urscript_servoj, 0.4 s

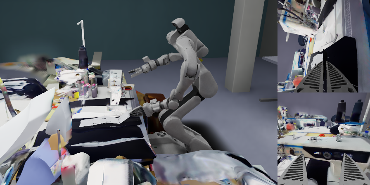R joints -129 4 8 -164 5 -16 6, 345 -257 237, 93 0 -36, 0 -100 0, 119. L joints -15 79 145 -129 12 31 49, 409 183 60, 84 -40 -37, -41 -2 -91, 7. Base. Camera 658 1861 847, -17 -92 -34, -98 18 0
servoj([-2.2449, 0.0622, 0.1383, -2.8668, 0.0876, -0.2878, 0.1046]) # right
rq_move(3) # right
servoj([-0.2558, 1.3866, 2.5250, -2.2517, 0.2040, 0.5327, 0.8564]) # left
rq_move(239) # left
set_base([0.000, 0.000, 0.0000])

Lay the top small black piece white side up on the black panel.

servoj([-0.2834, 1.3684, 2.5776, -2.2473, 0.1838, 0.5342, 0.8680]) # left
rq_move(255) # left
set_base([0.000, 0.000, 0.0001])
